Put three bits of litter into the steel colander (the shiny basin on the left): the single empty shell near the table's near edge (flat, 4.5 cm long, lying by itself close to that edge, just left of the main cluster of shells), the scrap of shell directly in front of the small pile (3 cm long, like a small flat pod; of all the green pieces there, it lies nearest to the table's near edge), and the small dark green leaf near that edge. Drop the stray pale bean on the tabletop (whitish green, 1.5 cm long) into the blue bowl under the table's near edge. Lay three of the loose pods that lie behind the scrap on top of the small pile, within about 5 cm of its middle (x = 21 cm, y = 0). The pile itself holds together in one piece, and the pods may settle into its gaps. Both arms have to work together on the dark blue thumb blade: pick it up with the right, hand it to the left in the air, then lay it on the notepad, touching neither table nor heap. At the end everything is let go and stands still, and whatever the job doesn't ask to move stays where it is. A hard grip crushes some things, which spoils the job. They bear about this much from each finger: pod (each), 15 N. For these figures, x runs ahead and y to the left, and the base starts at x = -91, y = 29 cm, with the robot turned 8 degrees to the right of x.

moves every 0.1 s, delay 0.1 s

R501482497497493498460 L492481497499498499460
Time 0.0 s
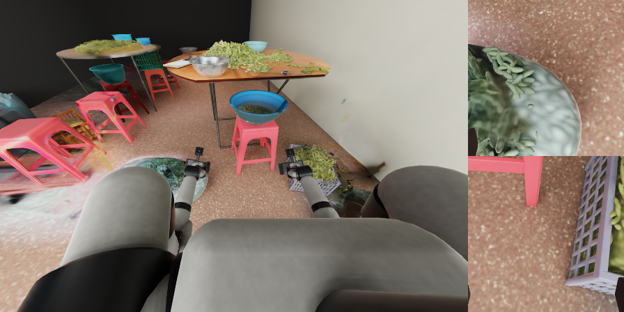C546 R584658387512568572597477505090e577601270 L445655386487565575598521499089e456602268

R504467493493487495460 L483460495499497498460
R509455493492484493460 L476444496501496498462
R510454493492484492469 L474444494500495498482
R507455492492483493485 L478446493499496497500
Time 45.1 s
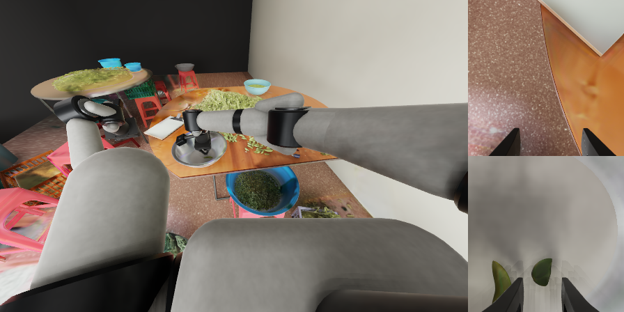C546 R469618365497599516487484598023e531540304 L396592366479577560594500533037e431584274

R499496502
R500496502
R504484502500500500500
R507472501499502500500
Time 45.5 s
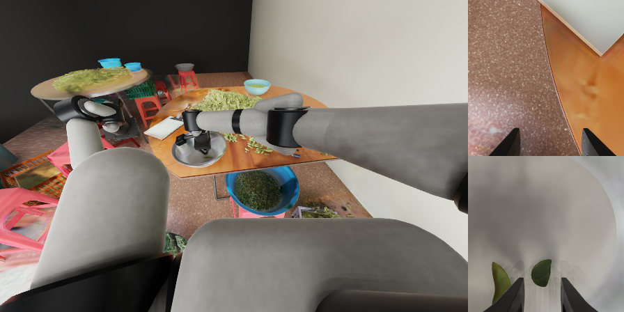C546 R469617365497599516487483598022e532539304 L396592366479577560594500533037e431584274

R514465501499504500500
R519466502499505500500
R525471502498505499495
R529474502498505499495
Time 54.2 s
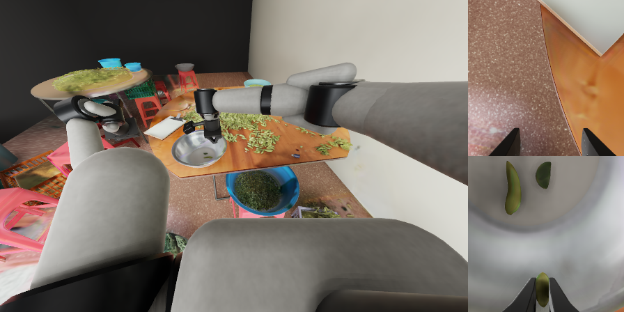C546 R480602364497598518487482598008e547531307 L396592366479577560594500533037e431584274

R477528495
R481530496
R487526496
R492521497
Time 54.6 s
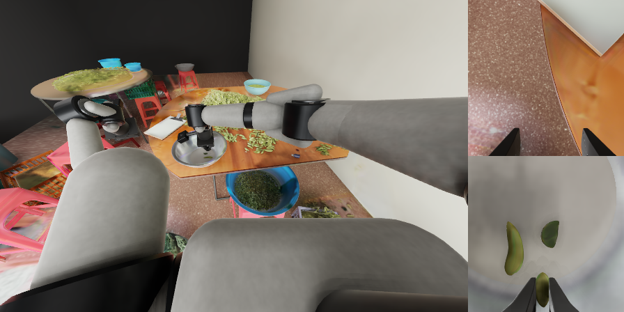C546 R473613363497598517487482598008e539538307 L396592366479577560594500533037e431584274

R497510499500500500515
R499502499500500500515
R499498500500500500511
R499497500
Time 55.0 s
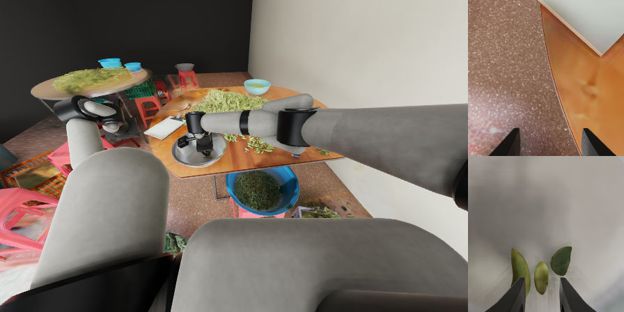C546 R471618363497599517487483598021e537541306 L396592366479577560594500533037e431584274

R499497500
R500497500
hold
R504485500
R508473501499502500500
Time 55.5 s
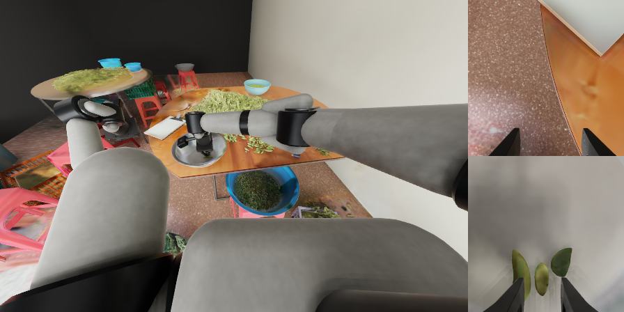C546 R471618362497599517486483598022e537541306 L396592366479577560594500533037e431584274

R514466502498503499500
R519466504498504499500
R524470504498504499500
R527473504498503500500e525485503
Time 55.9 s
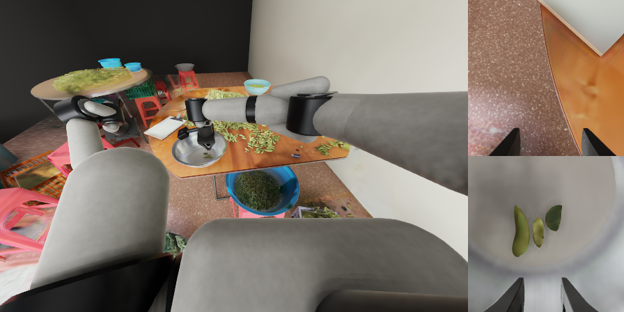C546 R476606363498599515488485598022e542534307 L396592366479577560594500533037e431584274

R533480505498504500500e530489503
R537485506499504500500
R539492506498504500500
R538495505498504500500
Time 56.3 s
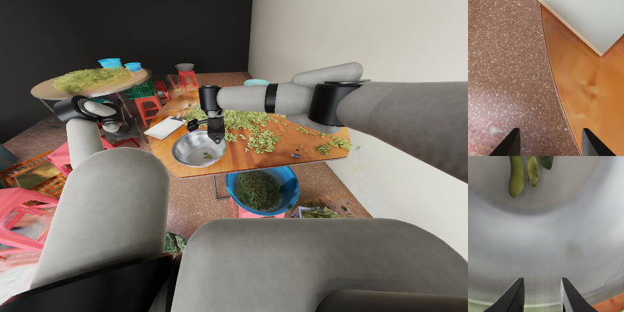C546 R487600364498599513492487599022e552530308 L396592366479577560594500533037e431584274

R537498505498504500500
R536499504498503500500
R536499504497502500500
R536499504497502500500
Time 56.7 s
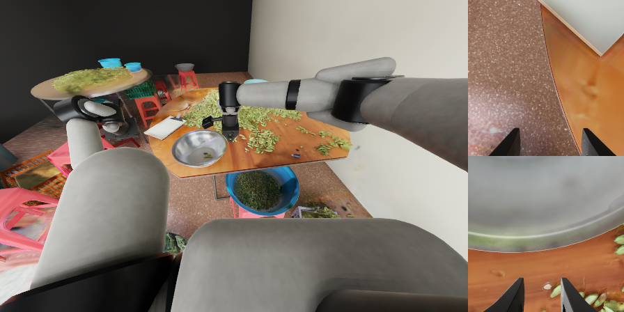C546 R501599366499599510497490599022e563528307 L396592366479577560594500533037e431584274

R536500503498503500500
R536501502498503500500
R536501502498502500500
R537501502497502500500
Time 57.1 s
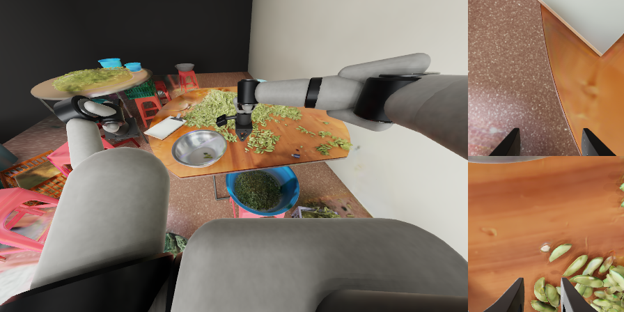C546 R515600368499600508500492600022e572527305 L396592366479577560594500533037e431584274

R537501501497503500500
R536501502498503500500
R536501502498502500500
R536501501497502500500
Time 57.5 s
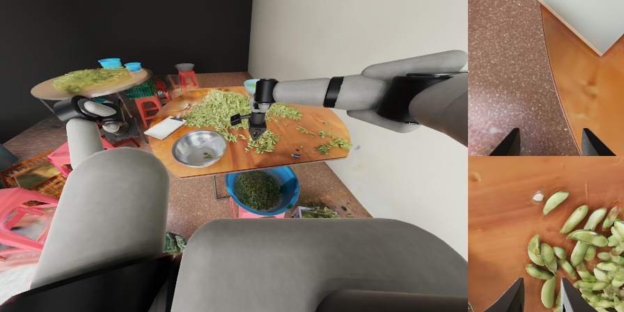C546 R529600370500600506503494600022e580526302 L396592366479577560594500533037e431584274

R536502501497503500500
R535502501497503500500
R523502500
R519508500
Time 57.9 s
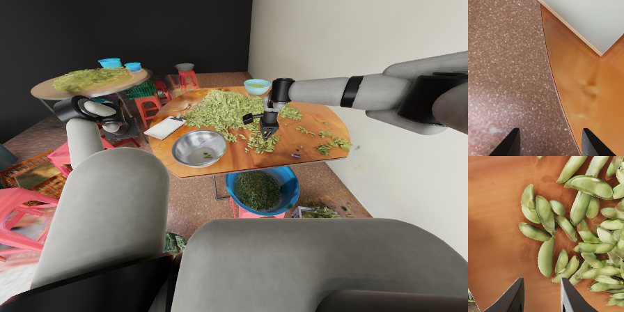C546 R541601371500600504506496600022e586525300 L396592366479577560594500533037e431584274

R515513500
R515515500499501500500
R513510500
R507508501
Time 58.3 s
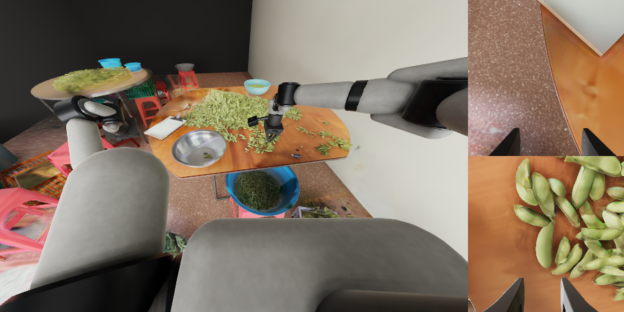C546 R546605371500600502507498600022e588526299 L396592366479577560594500533037e431584274

R502509501
R502510501
R502510499
R501508500
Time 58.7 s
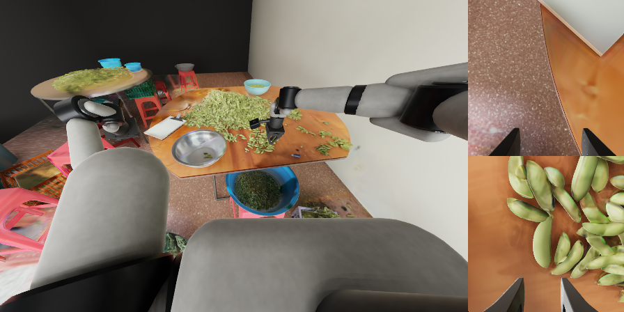C546 R548608372500600502508498600022e589528299 L396592366479577560594500533037e431584274

R500508500
R500509500
R500507499
R500504499
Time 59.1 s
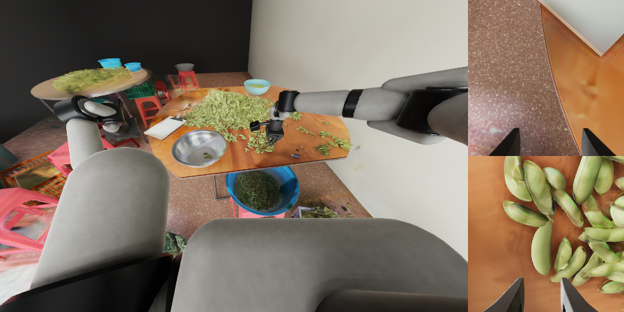C546 R548611372500600502508498600022e589529299 L396592366479577560594500533037e431584274

hold
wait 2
R496511499500501500500
R492522498500502500500
R493525496
